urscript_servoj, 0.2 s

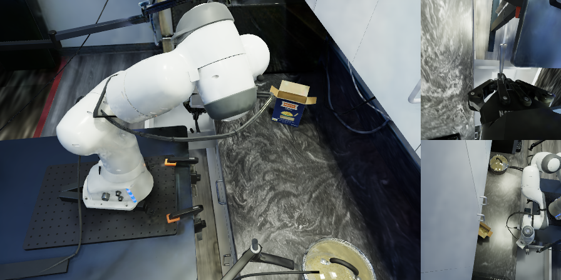R joints -33 51 65 -146 -66 139 -5, 242 313 20, -20 6 -98, -98 -5 20, 8. Camera 189 -567 869, 8 66 -75, 99 -13 0
servoj([-0.5776, 0.8956, 1.1336, -2.5411, -1.1603, 2.4285, -0.0900])
rq_move(233)

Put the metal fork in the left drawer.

servoj([-0.4118, 0.9558, 1.0683, -2.4558, -1.2042, 2.4381, -0.0264])
rq_move(255)
